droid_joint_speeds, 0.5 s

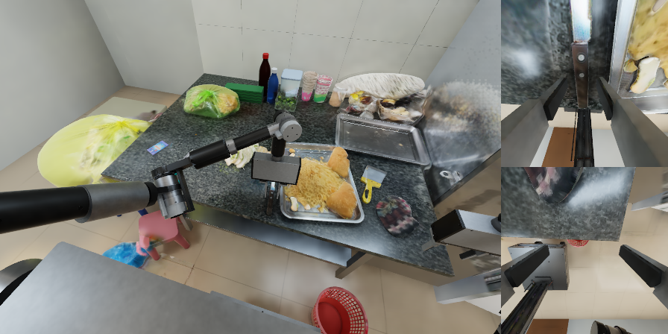R joints 128 -72 -84 -108 17 145 -2, 463 -424 103, 3 -2 -100, 2 -100 2, 82. L joints -135 -101 146 -72 -43 110 -69, 554 62 36, -20 -2 -98, 10 -99 0, 33. Torso joints 530. Base. Head 16 50. Camera 141 20 658, 63 19 -75, 28 -96 0

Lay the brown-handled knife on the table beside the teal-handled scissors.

[0.00, 0.00, 0.00, 0.00, 0.00, 0.00, 0.00, 0.00, 0.03, 0.01, 0.01, 0.10, 0.04, -0.10, 0.07, 0.69, 0.000, 0.000, 0.000, 0.002, 0.00, 0.00]
